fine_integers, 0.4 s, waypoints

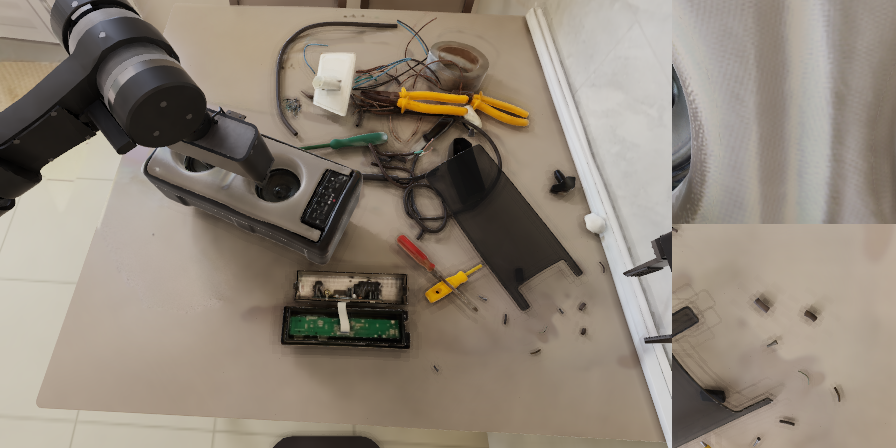R 489 -433 115, 2 2 -100, -100 0 -2, 80. L 686 119 132, 22 -8 -97, -38 -92 -1, 80. Camera 391 -25 588, 41 0 -91, 0 -100 0
48946,-43279,11492,-22006,22027,-88,8000,68628,11887,13165,30250,-6068,3579,7972

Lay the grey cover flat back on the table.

48856,-43295,11265,-22022,22019,-80,8000,68798,11837,14996,30209,-6027,3690,8000
